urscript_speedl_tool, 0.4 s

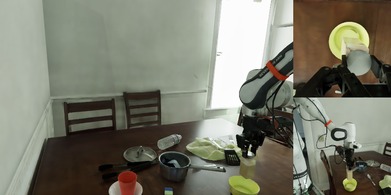R 434 387 726, 2 100 -3, -93 1 -36, 44. Camera 578, 1 22 98, 100 -3 0

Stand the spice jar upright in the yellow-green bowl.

speedl(in_tool([0.000, -0.001, 0.029, 0.00, 0.01, -0.01]), a=5)
rq_move(243)
